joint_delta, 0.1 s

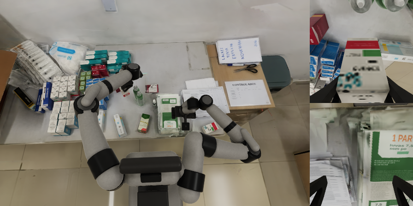R joints -4 72 -6 -141 -24 -50 -92, 314 -179 146, 1 1 -100, 1 100 1, 89. L joints -87 22 -84 -76 13 72 -76, 473 168 237, -13 22 -97, -88 -47 1, 49. Camera -41 -17 1161, 40 0 -91, -2 -100 -1

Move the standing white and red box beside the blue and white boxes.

L527531499494522490553496
